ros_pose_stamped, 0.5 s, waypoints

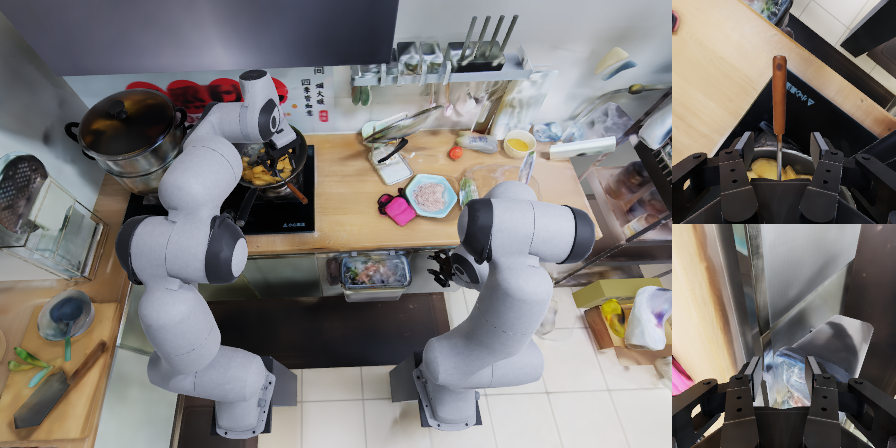R 364 -335 335, 49 37 -79, -85 3 -52, 39. L 601 166 626, -12 -9 -99, -59 80 0, 51. Camera -85 6 1531, 47 0 -88, -3 -100 -2
right_pose: {position: {x: 0.3645, y: -0.3352, z: 0.3354}, orientation: {x: -0.695, y: 0.640, z: -0.059, w: 0.321}}
right_gripper: {position: 0.0386}
left_pose: {position: {x: 0.6012, y: 0.1656, z: 0.6264}, orientation: {x: 0.312, y: -0.947, z: 0.023, w: 0.072}}
left_gripper: {position: 0.0505}

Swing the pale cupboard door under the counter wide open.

right_pose: {position: {x: 0.3832, y: -0.3429, z: 0.2894}, orientation: {x: -0.658, y: 0.583, z: -0.250, w: 0.406}}
right_gripper: {position: 0.0387}
left_pose: {position: {x: 0.6015, y: 0.1634, z: 0.6243}, orientation: {x: 0.311, y: -0.947, z: 0.023, w: 0.076}}
left_gripper: {position: 0.0507}
